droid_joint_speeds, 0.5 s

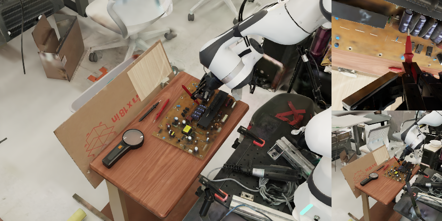R joints -59 44 50 -132 47 188 -106, 568 -74 79, 44 29 -85, -55 83 0, 9. Camera -7 684 1165, 43 -45 -78, -72 -70 0

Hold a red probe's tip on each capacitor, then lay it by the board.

[0.06, -0.05, -0.05, 0.04, 0.01, -0.07, 0.03, 1.00]
